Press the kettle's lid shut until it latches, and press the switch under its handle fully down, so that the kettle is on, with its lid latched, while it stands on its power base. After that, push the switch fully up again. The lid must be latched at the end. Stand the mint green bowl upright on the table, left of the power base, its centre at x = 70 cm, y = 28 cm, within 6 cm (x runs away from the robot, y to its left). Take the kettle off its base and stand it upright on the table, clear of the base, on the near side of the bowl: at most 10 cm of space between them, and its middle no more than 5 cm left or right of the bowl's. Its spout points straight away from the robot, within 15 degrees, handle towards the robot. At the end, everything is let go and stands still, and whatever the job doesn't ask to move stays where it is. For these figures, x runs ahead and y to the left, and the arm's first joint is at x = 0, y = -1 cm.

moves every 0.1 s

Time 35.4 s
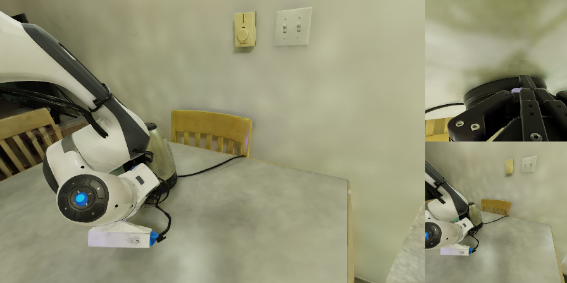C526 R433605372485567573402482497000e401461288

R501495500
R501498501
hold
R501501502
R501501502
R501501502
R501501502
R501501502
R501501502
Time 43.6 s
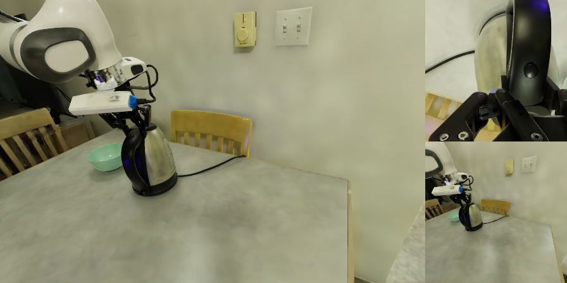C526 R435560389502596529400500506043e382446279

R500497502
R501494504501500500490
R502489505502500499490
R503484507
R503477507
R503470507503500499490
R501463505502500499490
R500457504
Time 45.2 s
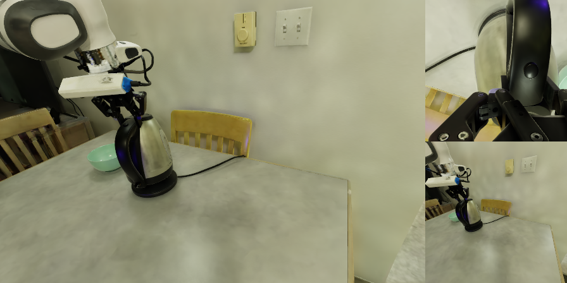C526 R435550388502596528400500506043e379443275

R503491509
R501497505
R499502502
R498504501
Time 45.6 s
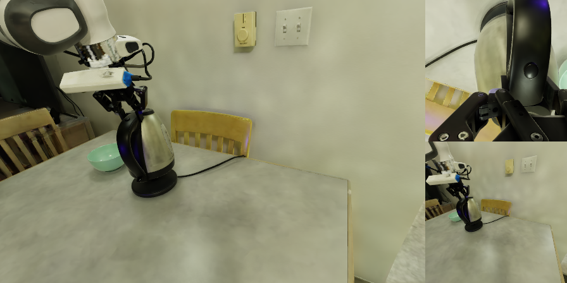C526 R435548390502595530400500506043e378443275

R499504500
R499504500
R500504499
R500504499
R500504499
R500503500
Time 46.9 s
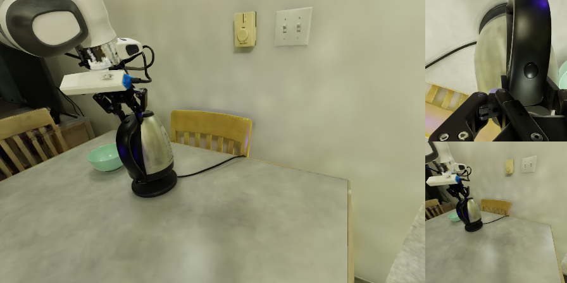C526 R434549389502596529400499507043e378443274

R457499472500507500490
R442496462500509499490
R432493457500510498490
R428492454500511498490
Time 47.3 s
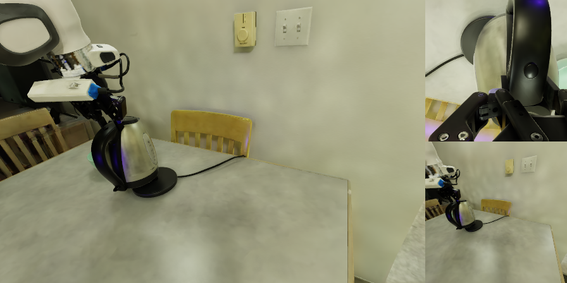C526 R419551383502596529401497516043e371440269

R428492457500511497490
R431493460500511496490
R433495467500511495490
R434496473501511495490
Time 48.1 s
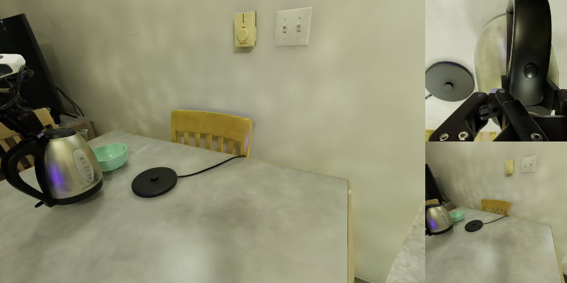C526 R373552373507596526408496540043e354436254

R444501507501510495490
R450504511501509495490
R469514511501506495490
R484524512500504497490
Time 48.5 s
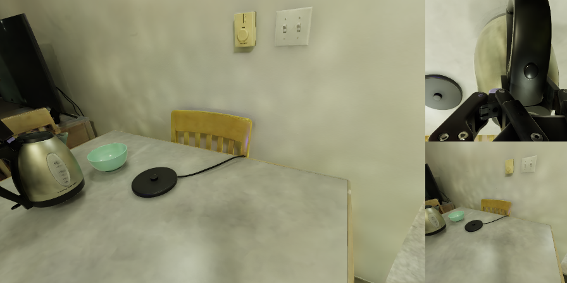C526 R356555373513596526412499548043e351436255

R498526512
R503525513
R504519513
R502513513
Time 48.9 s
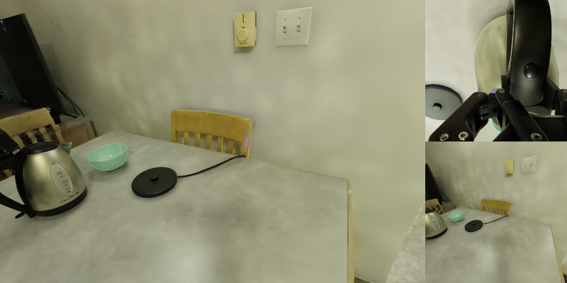C526 R356563374513596524414499550043e355437262

R500505511502498498490
R500501509502498498490
R499500507
R500500506
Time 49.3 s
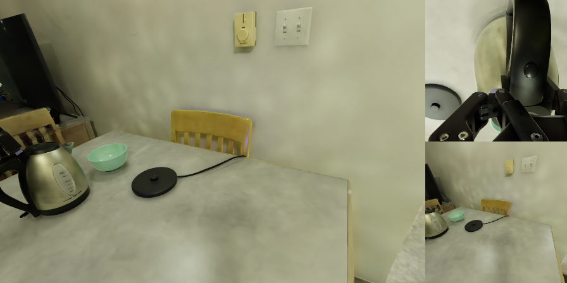C526 R356564375513596524414499550043e357437263

R500500506
R500500506
R500499506
R500499505
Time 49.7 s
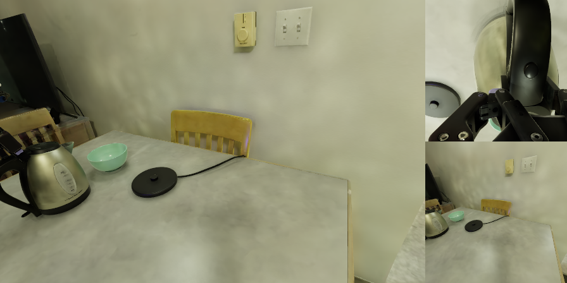C526 R356564376514596525413500549043e357437264

R500499504
R500499502
hold
hold
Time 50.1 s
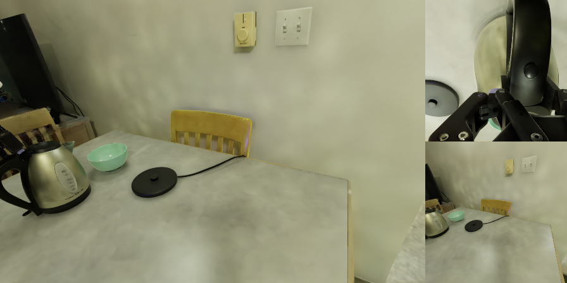C526 R356564377514596526413500549043e357437265

hold
R500499499500500500531
R500499499500500500531
R500499499500500500531
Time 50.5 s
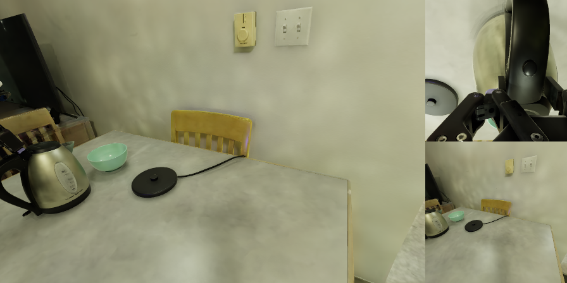C526 R356563378514595527413499549056e357437265

R501501497499500500525
R501505492498501499513
R501507490
R502507490
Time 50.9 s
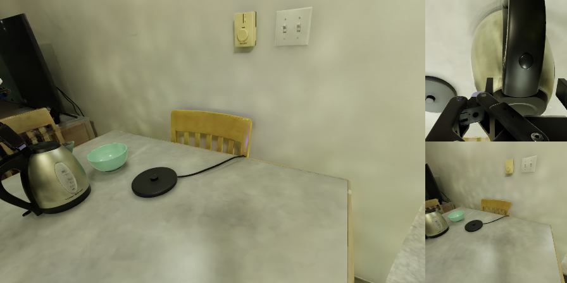C526 R356563378514595527413499549074e357437265

R501506491
R501504493
R500502496
hold
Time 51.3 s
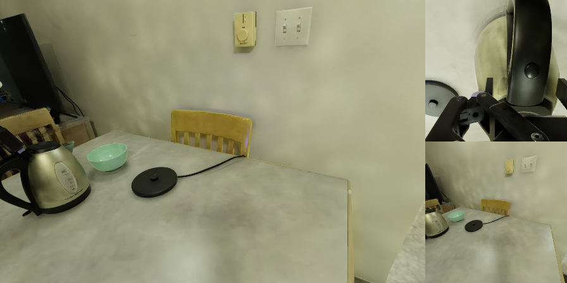C526 R356564376514596525413500549074e357437265

hold
hold
R498484496
R496469493
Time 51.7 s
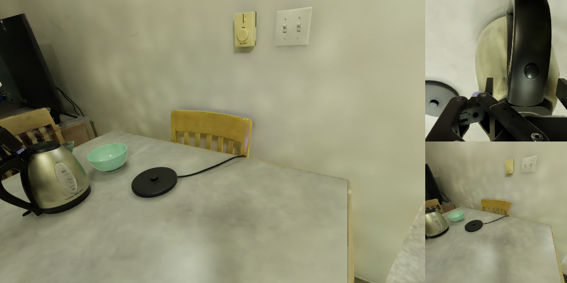C526 R356564376514596525413500550074e356437263

R500451485
R505437478
R513438474
R519445473
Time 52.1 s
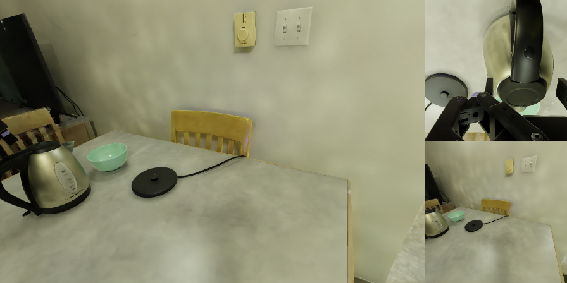C526 R358548372516596524414501551074e348436250

R518461476
R514474481501498502500
R507488488500497503500
R501496494500497504500
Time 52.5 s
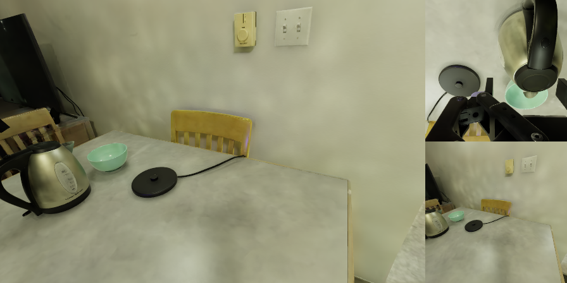C526 R363539367518595525414503551074e342437239

R498500498500497504500
R496501499500497504500
R496500500500497504500
R496500500500497504500
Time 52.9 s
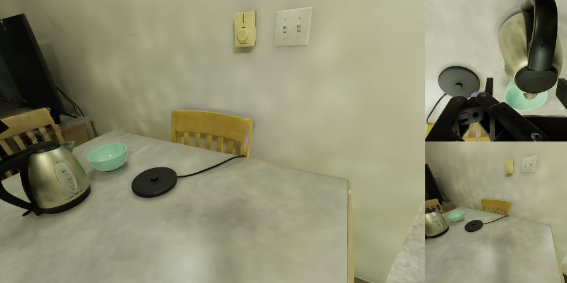C526 R362540366516595525414501551074e343437239

R498500500500497503500
hold
hold
hold
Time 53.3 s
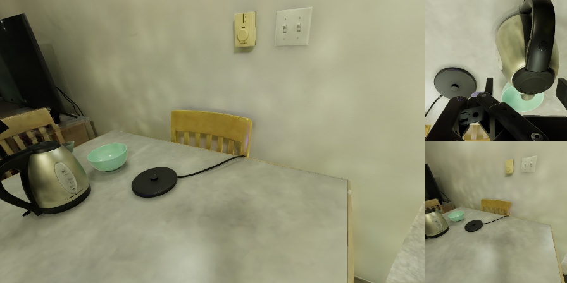C526 R362540366514596525413500549074e343437239

hold
hold
hold
hold
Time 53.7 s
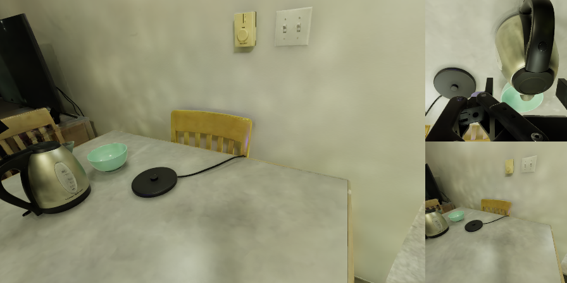C526 R362540366514596525413500549074e343437239

hold
hold
hold
hold
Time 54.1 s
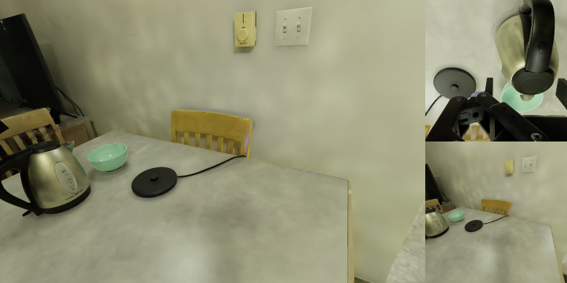C526 R362540366514596525413500549074e343437239

hold
hold
hold
hold
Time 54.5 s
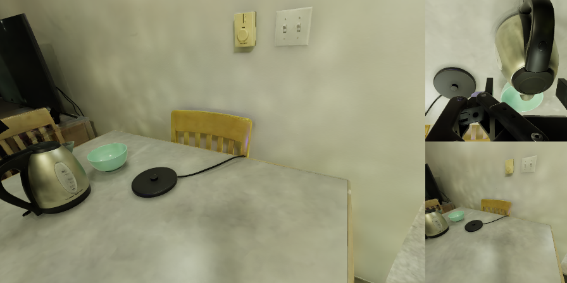C526 R362540366514596526413500549074e343437239

done
